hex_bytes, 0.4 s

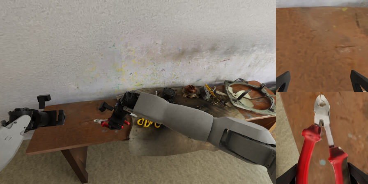R -133 612 429, -48 87 7, 18 2 98, 69. L -403 538 401, -6 78 62, 99 -1 10, 89. Base. Camera 693, 0 67 74, 100 0 0

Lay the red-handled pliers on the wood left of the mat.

87571CA1683C7F57D0AFC800800800800800800025801800803
